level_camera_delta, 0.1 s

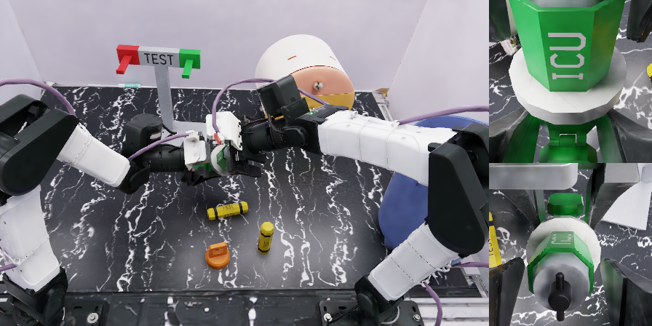R 0 550 548, -77 60 24, -12 -49 86, 66. L -28 611 577, 95 19 23, 12 47 -87, 46. Camera 708, 4 72 69, 100 -6 0

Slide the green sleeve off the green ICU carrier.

R500500500500500500460 L498500502500499500489
